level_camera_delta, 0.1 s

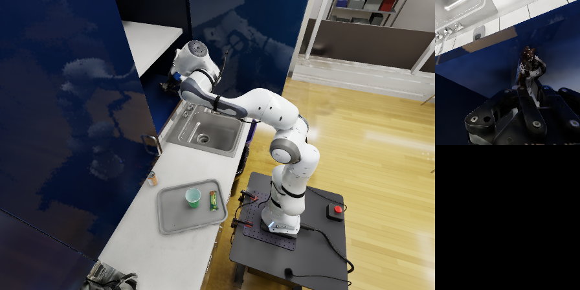R -235 620 877, -49 76 42, -66 -1 -76, 16. Camera 1287, 0 76 64, 100 0 0

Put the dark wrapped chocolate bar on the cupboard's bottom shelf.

R495498502501501499484
